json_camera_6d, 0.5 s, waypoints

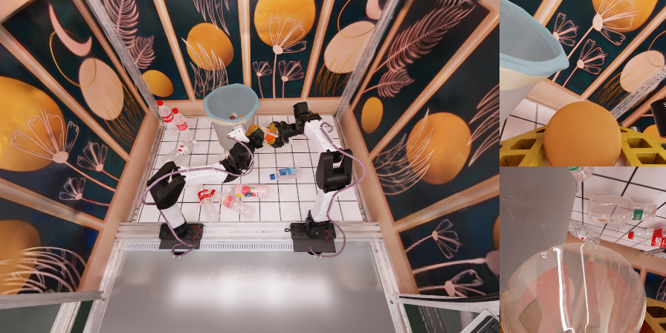R 92 -142 935, -81 16 57, 1 97 -26, 56. L 24 -162 864, 28 -84 45, 70 -14 -70, 38. Camera 954, -3 -51 -86
{"right": {"position": [0.092, -0.142, 0.935], "rotation": [0.589, 0.206, 0.782, 0.009, 0.965, -0.262], "gripper": 0.056}, "left": {"position": [0.024, -0.162, 0.864], "rotation": [-0.651, -0.518, -0.555, 0.704, -0.138, -0.697], "gripper": 0.038}}

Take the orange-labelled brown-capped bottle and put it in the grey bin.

{"right": {"position": [0.091, -0.142, 0.935], "rotation": [0.593, 0.206, 0.778, 0.018, 0.963, -0.269], "gripper": 0.081}, "left": {"position": [0.023, -0.163, 0.862], "rotation": [-0.661, -0.501, -0.559, 0.700, -0.141, -0.700], "gripper": 0.032}}
